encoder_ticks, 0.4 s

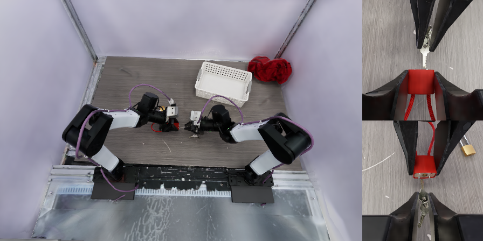R joints 38 88 25 38 -39 -31, 222 -9 82, 15 93 -33, 97 -8 22, 15. L joints -30 89 35 10 51 37, 231 38 77, 1 -90 -44, -100 -1 0, 34. Camera -192 26 909, 48 -1 -88, 2 -100 2
2483,3051,2329,2480,1603,1698,15,1709,3064,2449,2162,2625,2472,34

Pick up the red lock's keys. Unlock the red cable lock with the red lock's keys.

2483,3051,2329,2484,1603,1698,8,1710,3062,2445,2143,2625,2475,27
